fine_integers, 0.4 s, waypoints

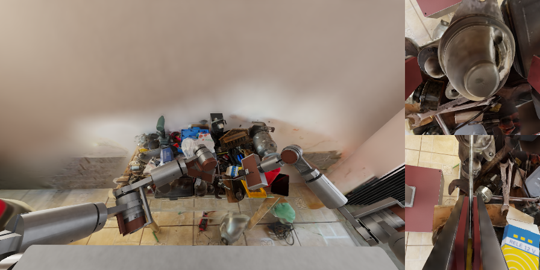R 451 -177 196, 12 58 -81, 98 5 18, 2. L 473 16 113, 1 0 -100, 33 94 1, 84. Base. Camera 61 0 881, 73 1 -68, 1 -100 -1
45092,-17669,19642,-18238,-20249,-7690,240,47315,1600,11269,5280,30852,61,8400,0,0,0

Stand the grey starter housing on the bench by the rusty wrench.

45090,-17651,19632,-18243,-20241,-7690,0,46777,4056,19205,5178,30848,-44,8400,2,-1,-1
